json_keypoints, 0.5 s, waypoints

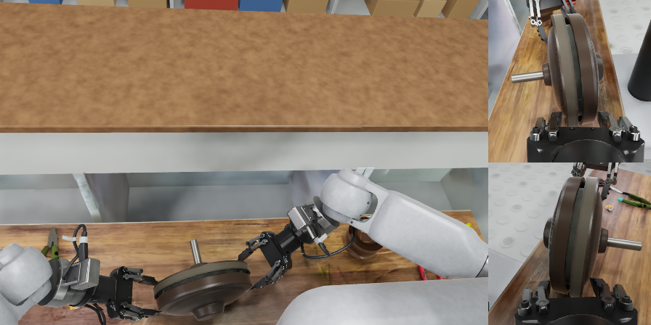R 294 96 131, -25 62 -74, 90 44 6, 58. L 255 276 136, 7 -68 -73, -100 -3 -7, 51. Camera -9 203 996, 57 -12 -81, -8 -99 10
{"right": {"points": [324.1, 21.5, 220.2, 258.6, 79.0, 129.0, 328.9, 113.3, 133.8]}, "left": {"points": [246.4, 357.3, 223.9, 219.3, 274.8, 133.7, 290.5, 276.6, 138.9]}}

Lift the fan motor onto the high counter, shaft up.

{"right": {"points": [323.0, 5.8, 314.6, 303.7, 79.6, 220.1, 335.4, 95.3, 233.5]}, "left": {"points": [254.0, 329.8, 307.4, 270.9, 250.0, 218.0, 299.7, 249.7, 229.1]}}
